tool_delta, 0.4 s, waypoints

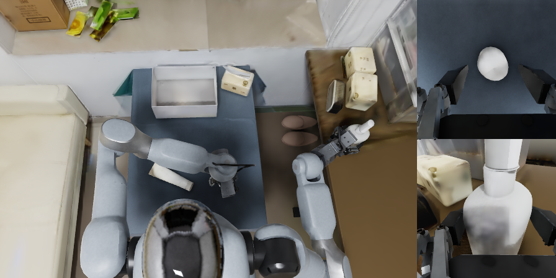R 601 1074 417, 82 26 52, 53 1 -85, 78. L 74 1227 249, 5 100 2, -98 6 -21, 71. Camera 1258, 1 94 34, 100 -1 0

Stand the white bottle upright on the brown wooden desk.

R499501501500500500520 L501500511500500500458
